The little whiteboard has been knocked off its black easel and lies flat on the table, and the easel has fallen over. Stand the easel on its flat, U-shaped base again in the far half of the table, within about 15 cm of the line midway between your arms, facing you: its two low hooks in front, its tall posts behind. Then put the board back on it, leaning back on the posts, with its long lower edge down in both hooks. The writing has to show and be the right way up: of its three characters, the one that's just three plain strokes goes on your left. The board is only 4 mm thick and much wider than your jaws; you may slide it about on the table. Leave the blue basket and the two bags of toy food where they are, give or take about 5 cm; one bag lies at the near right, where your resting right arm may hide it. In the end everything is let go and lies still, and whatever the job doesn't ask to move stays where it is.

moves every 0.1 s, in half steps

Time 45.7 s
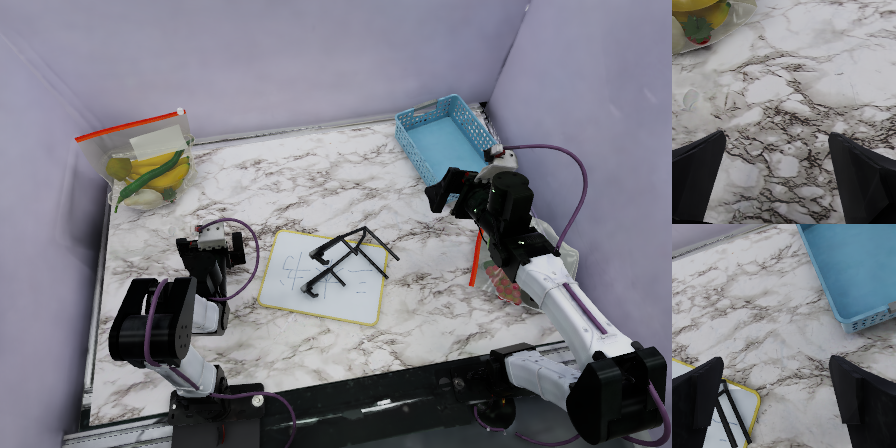C561 R560691378473537589593534514090 L423730367479522595597512519089

L524488487498506514500
L548476475498512530500
L568464463498516542500
L569456459499516550500
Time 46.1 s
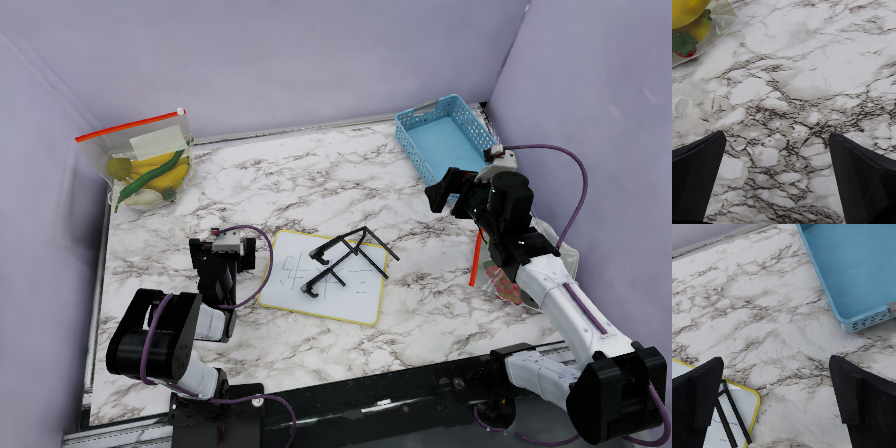C561 R560691378473537589593534514090 L433726364486519597597523510089

L557460458496512554493
L551468455494508558493
L549472453491506559493
L548478450489506561500
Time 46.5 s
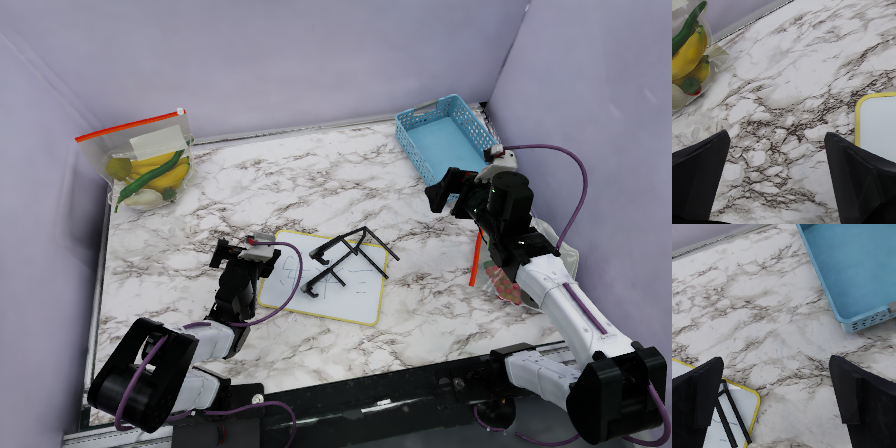C561 R560691378473537589593534514090 L446718359493514599589545500082

L546480450489506561500
L543478452489504561500
L545478454489504561495
L546472458491504561495
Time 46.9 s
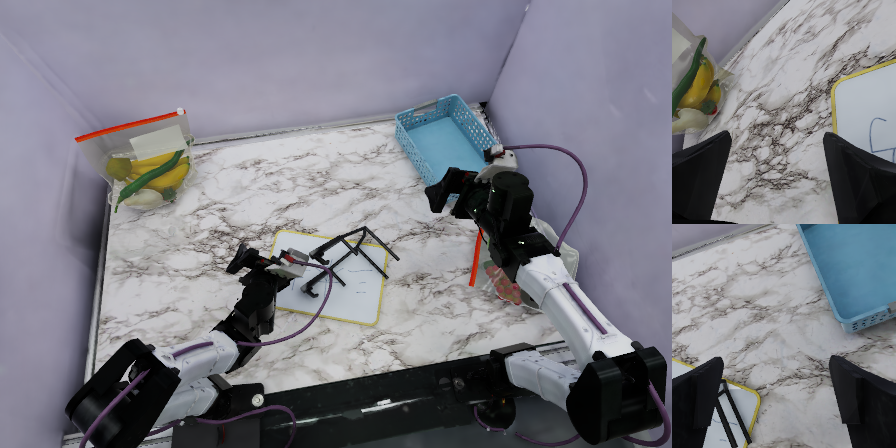C561 R560691378473537589593534514090 L457714351499515599574567491079

L548466464495506562494
L549466467495506562500
L549470469497506562500
L551472471497506560500
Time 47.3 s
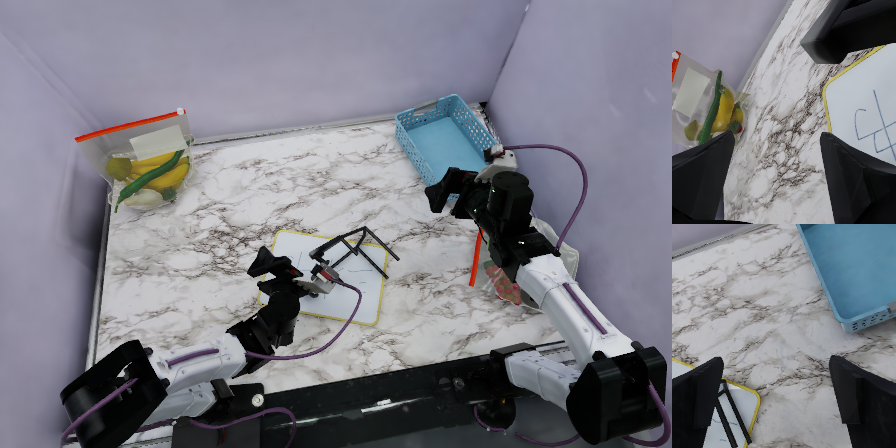C561 R560691378473537589593534514090 L468709346504516599553583484075

L552476473497506560500
L552480473497506560500
L556478474497508560495
L557478472497510560495
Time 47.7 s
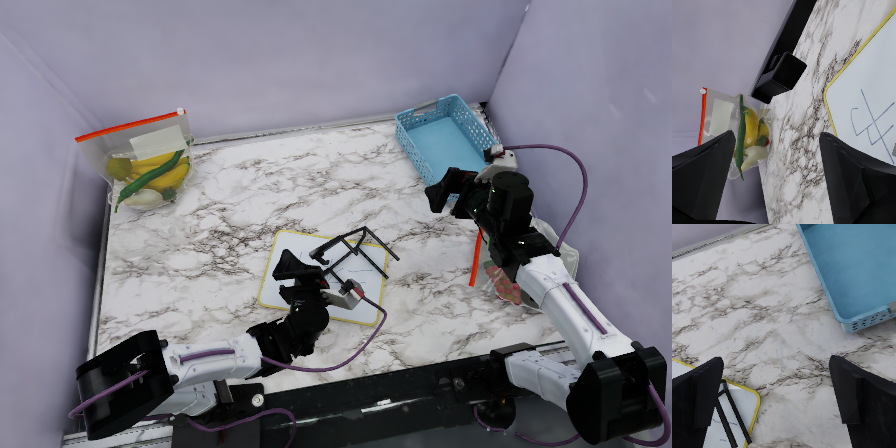C561 R560691378473537589593534514090 L480706342508519598528594480072

L557478472497510560495
L557480472497510560500
L535486483499504546500
L531488484500504544500
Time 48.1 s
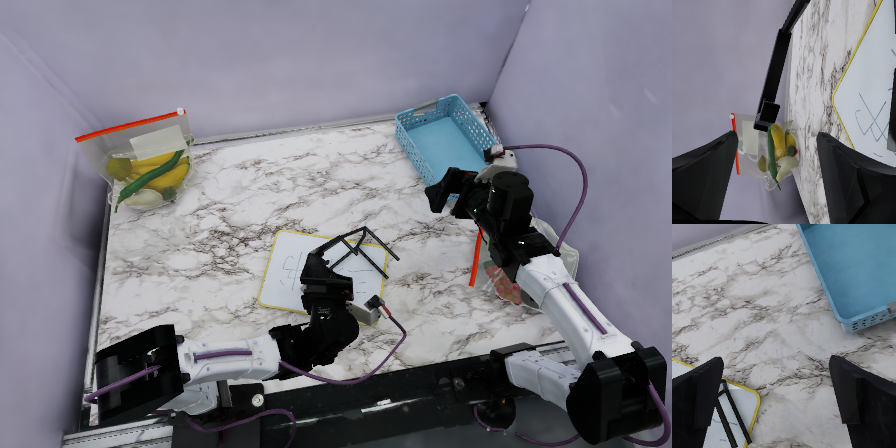C561 R560691378473537589593534514090 L490704338512522597505597477069

L524488485500504540500
L531484482500504540500
L524486485502504531500
L516488490502502529500
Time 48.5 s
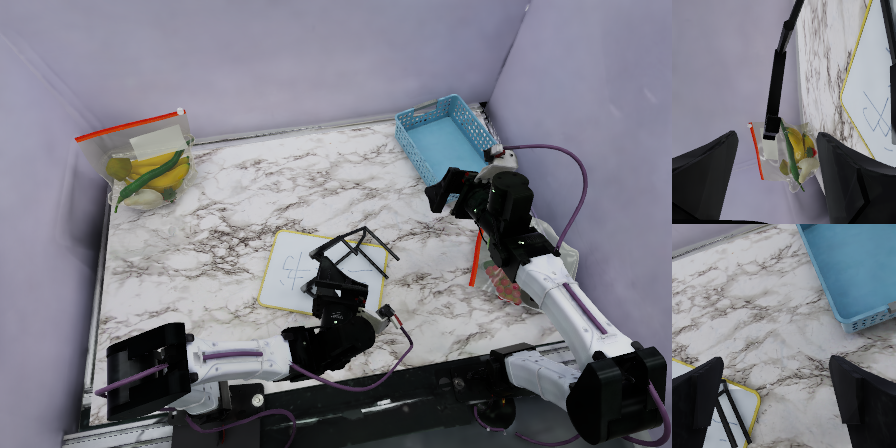C561 R560691378473537589593534514090 L495703335513524596490597477069

L511490492502500527500
L513488492501500524500
L518486490501500520500
L513488492501500518500
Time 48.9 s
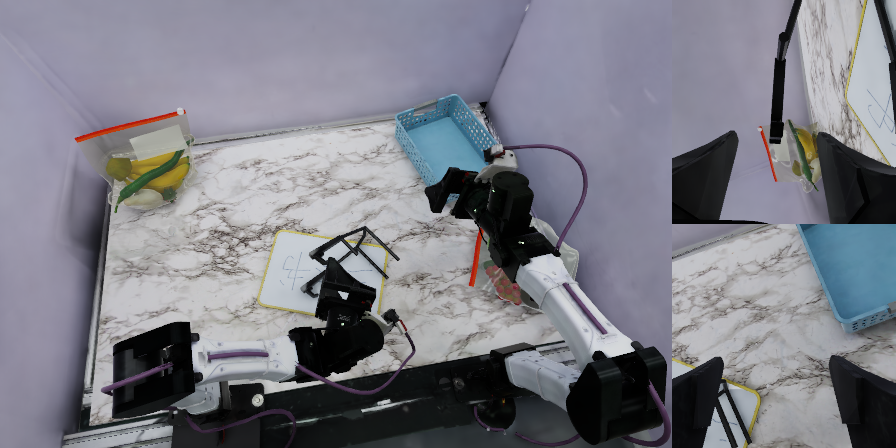C561 R560691378473537589593534514090 L498702334514526596482595476069

L511490492503500521500
L511490494503500521500
L507488495504498517500
L503488496504498513500
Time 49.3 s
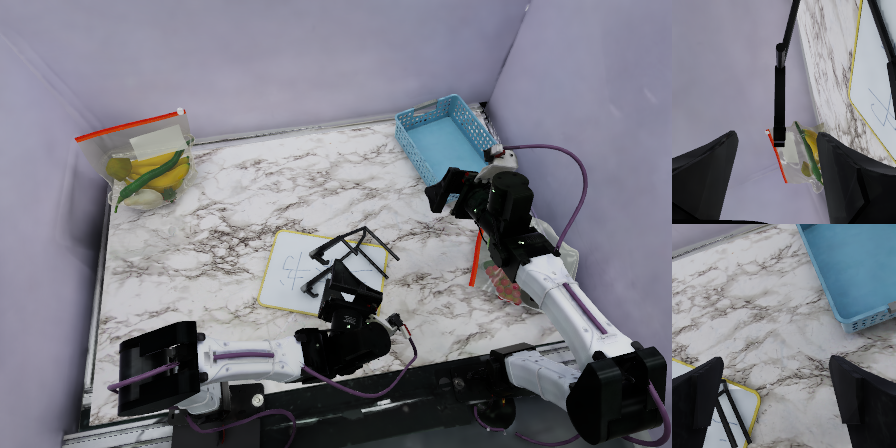C561 R560691378473537589593534514090 L500702333514528595475594476069

L498488498503496510500
L496490497503496508500
L496490497503496507500
L496490499503496505500
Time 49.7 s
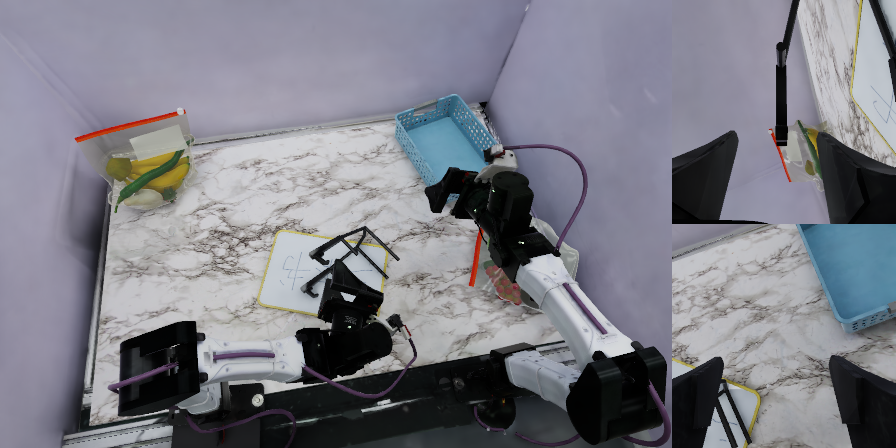C561 R560691378473537589593534514090 L500702333513528595473593477069

L498492500503496505500
L498492500
hold
hold
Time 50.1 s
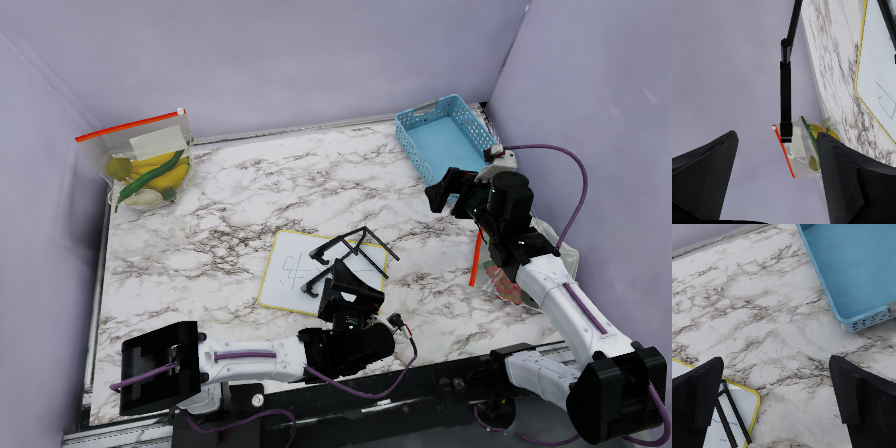C561 R560691378473537589593534514090 L500701333511527596472593477069

hold
hold
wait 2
L494510527502500498490
L489518549502500498490
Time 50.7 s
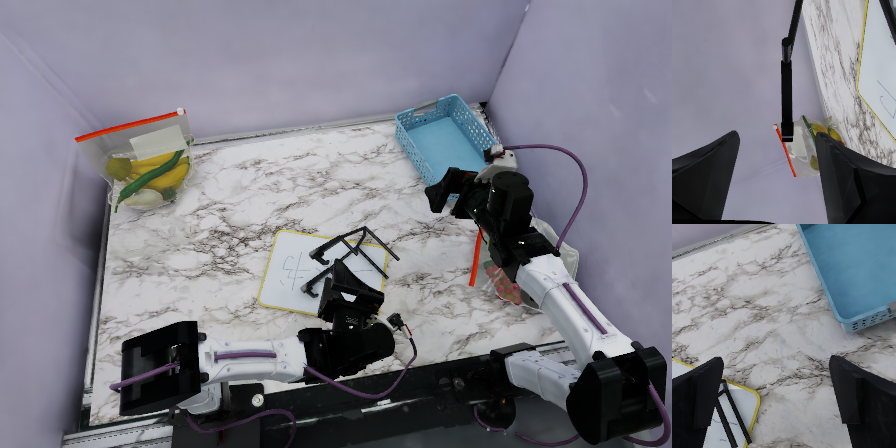C561 R560691378473537589593534514090 L500700334511526596471593478063

L488522553503502496493
L490528557502504498495
L499520546501508496495
L506516543501508494500
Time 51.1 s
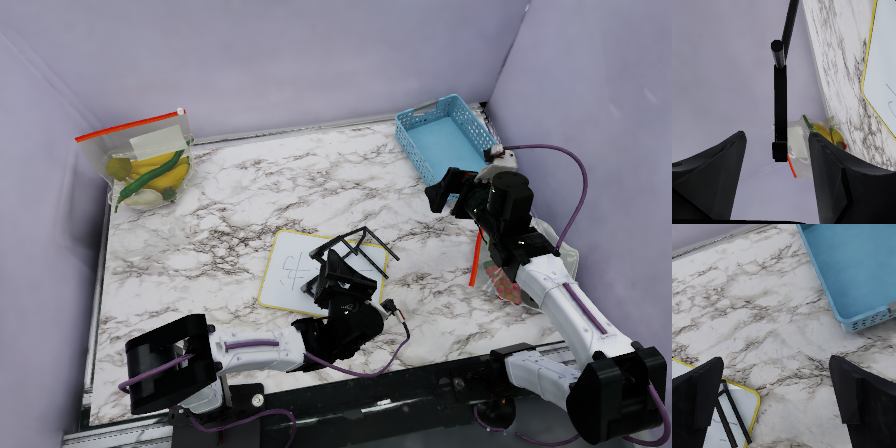C561 R560691378473537589593534514090 L497703342508525597471593479055

L505512535501508494500
L504512529499508496495
L502514525499508496495
L501514524499506496500
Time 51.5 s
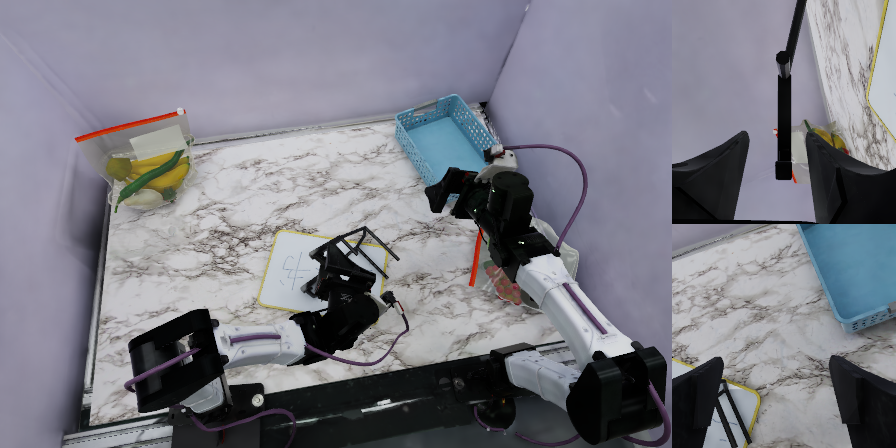C561 R560691378473537589593534514090 L497703346510524597472594479051

L499516524498506498500
L499516524498506498500
L499516524498506498500
L499514520499506496500
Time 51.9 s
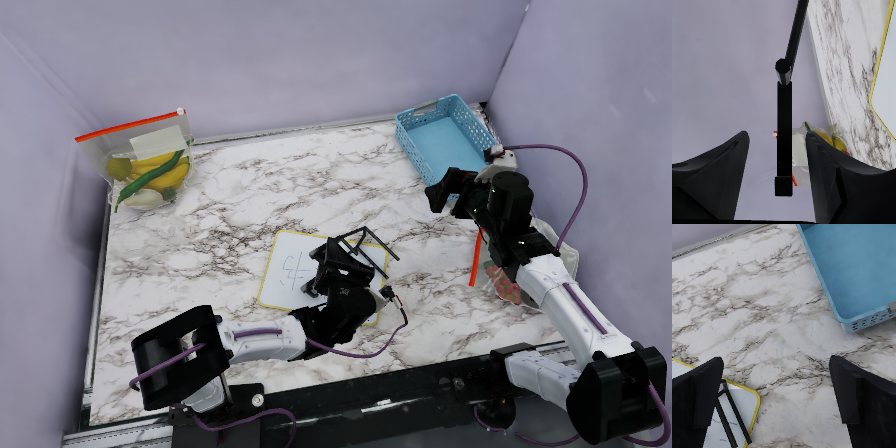C561 R560691378473537589593534514090 L497704349509524597471594479051

L500514512498506498488
L501512508499506496488
L501512504498506498491
L501512504498504498500
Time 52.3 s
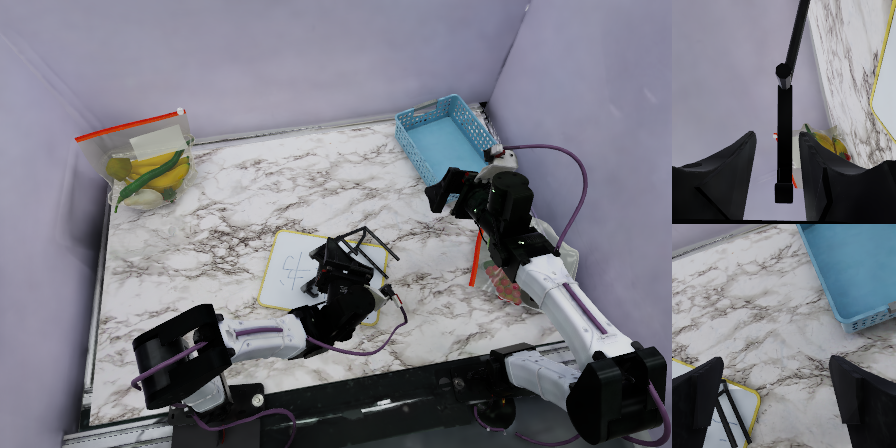C561 R560691378473537589593534514090 L497704349510524597471594480039

L499512506
L499512504
L497508504498502498487
L500502500500502498487
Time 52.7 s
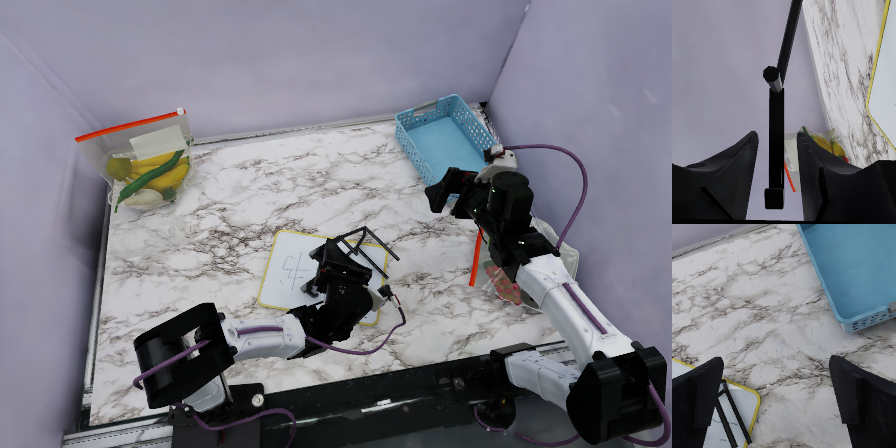C561 R560691378473537589593534514090 L497706350511525596472594479031

L502498500500502498491
hold
hold
hold
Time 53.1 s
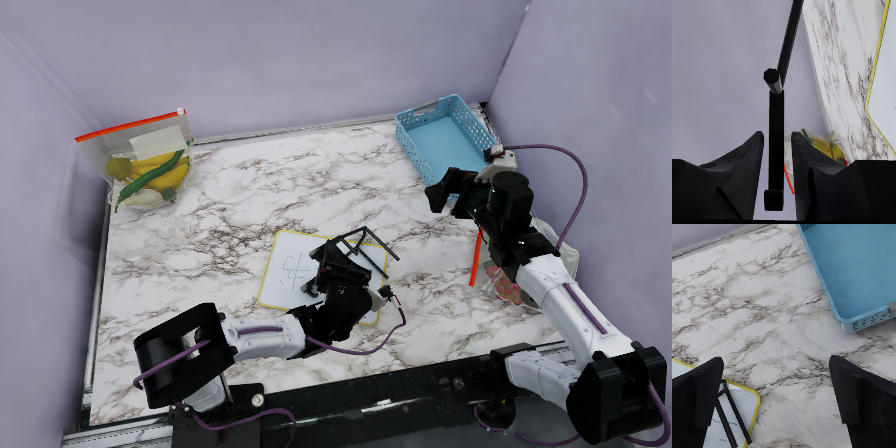C561 R560691378473537589593534514090 L497706350512525596472594479026

L498498500500500500474
L498498500500500500474
L498498500500500500483
L498500500500500500489
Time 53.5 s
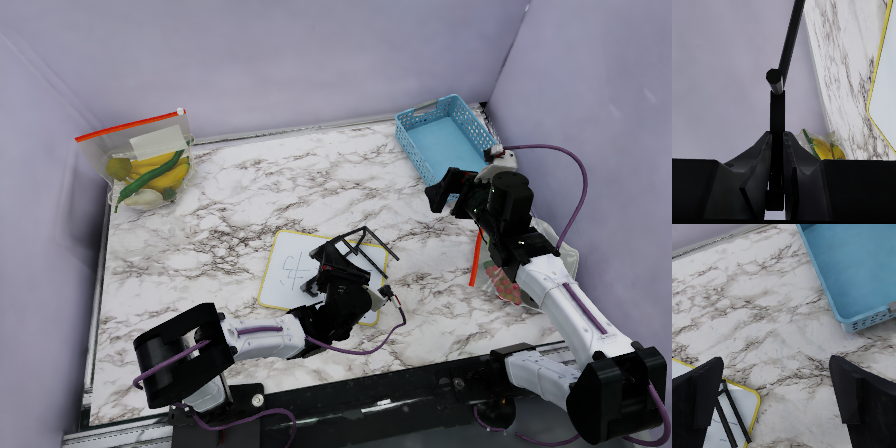C561 R560691378473537589593534514090 L497706350513524596472594480012

L498500500500498500489
L498500500500500500489
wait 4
L498472502498498498490
L497444504
L496446516496490485490
L500454526494486473490
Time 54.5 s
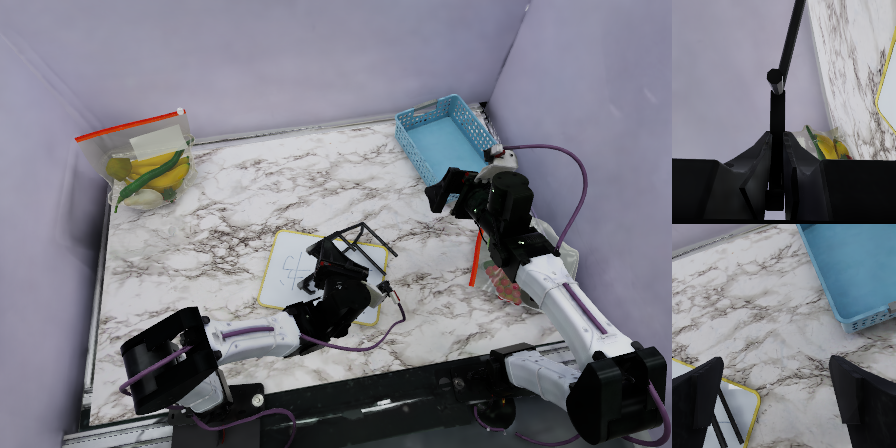C561 R560691378473537589593534514090 L496700351511525596475594479012

L499484536491480462490
L496510540488478460490
L496524542486476456490
L500528542485476451490
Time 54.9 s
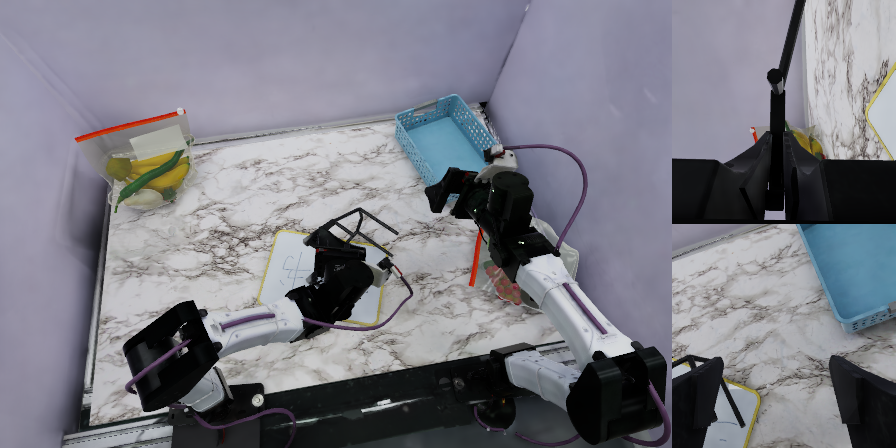C561 R560691378473537589593534514090 L493700357504528596495596472012

L502526543485474447490
L504522543488474446490
L504522543488474446490
L504524543487474448490
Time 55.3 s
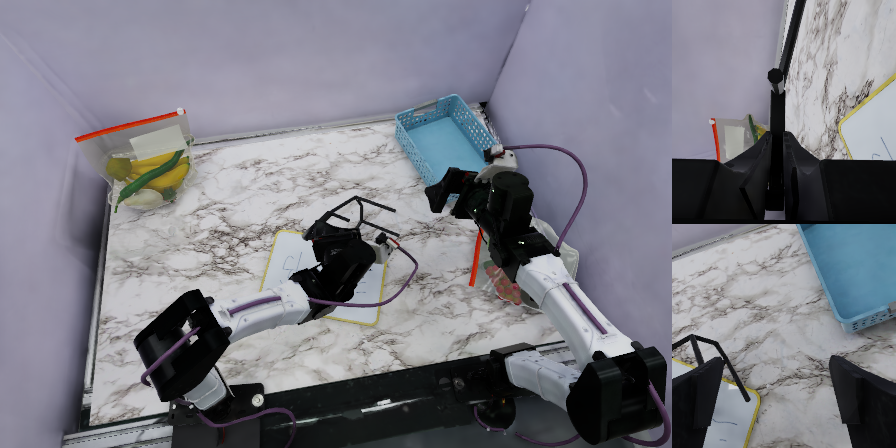C561 R560691378473537589593534514090 L492704364498533594521592468012

L504524543487474448490
L504524543487474448490
L504524543488474446490
L504526541486474445490
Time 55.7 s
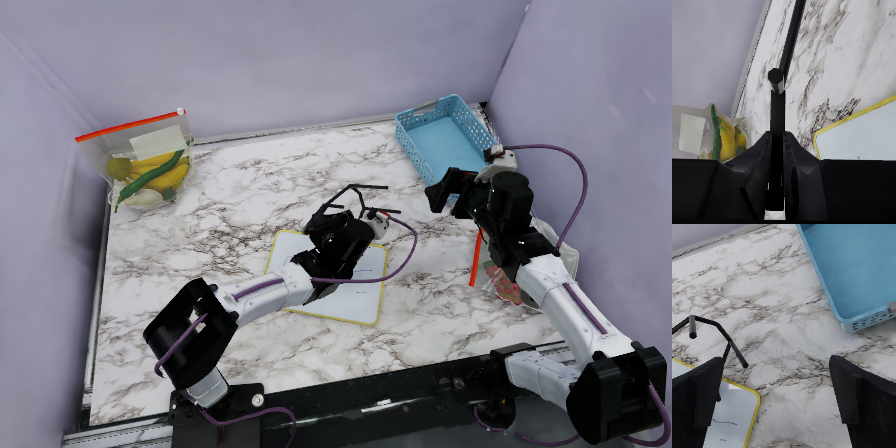C561 R560691378473537589593534514090 L490707370494540592545583467012

L506526543486474445490
L506526541487474448490
L506526541487474448490
L506528541487474448490
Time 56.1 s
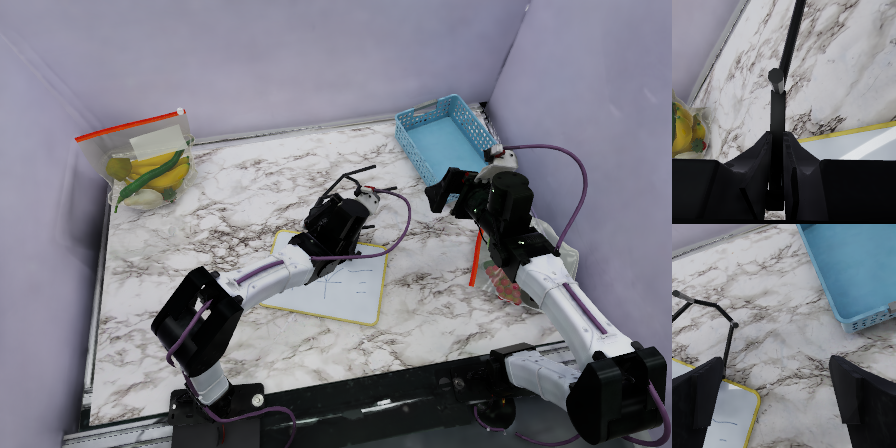C561 R560691378473537589593534514090 L488711377492547588567568470012

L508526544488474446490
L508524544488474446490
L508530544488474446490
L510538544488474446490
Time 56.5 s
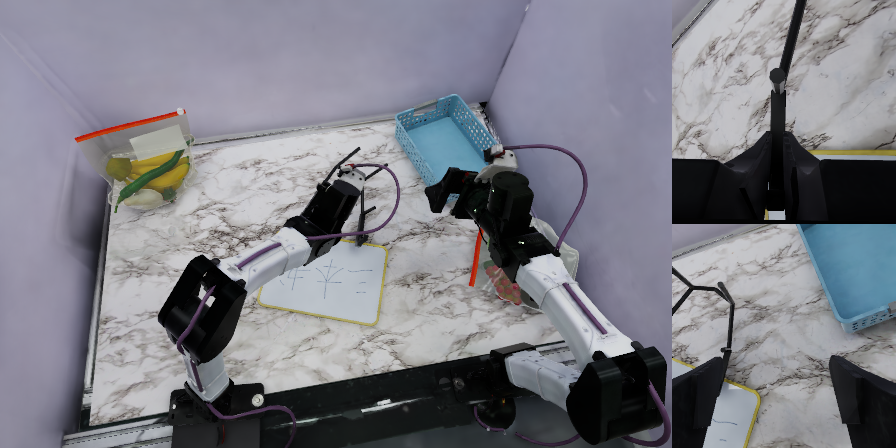C561 R560691378473537589593534514090 L486714383492554584585548478006

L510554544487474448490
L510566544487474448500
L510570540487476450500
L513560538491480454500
